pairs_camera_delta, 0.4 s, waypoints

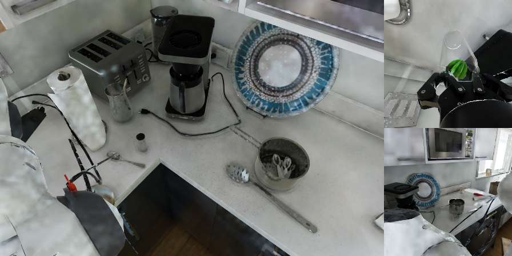R -616 58 785, -46 48 75, -20 76 -62, 56. Camera 823, 0 -63 -78

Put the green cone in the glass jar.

position x=-2 y=+0 z=+1 rotation rx=-0.1 ry=+0.0 rz=-0.1 grip=-40
